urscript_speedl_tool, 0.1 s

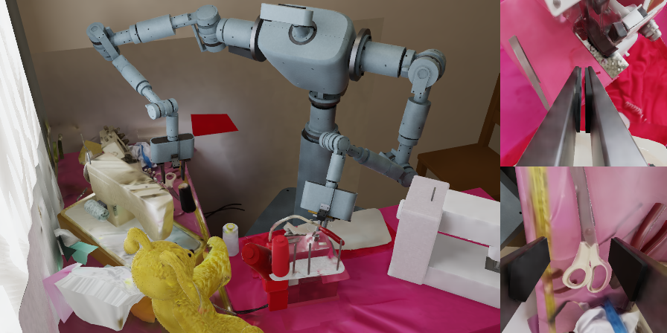R -292 1078 1503, -8 100 1, -92 -7 -38, 66. L 207 1029 1097, -22 86 -46, -91 0 42, 2. Camera 1132, 0 56 83, 100 0 0

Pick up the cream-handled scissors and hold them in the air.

speedl(in_tool([-0.014, 0.048, -0.006, -0.03, -0.03, -0.02]), a=5) # right
rq_move(68) # right
speedl(in_tool([0.000, 0.000, 0.000, 0.00, 0.00, 0.00]), a=5) # left
rq_move(255) # left
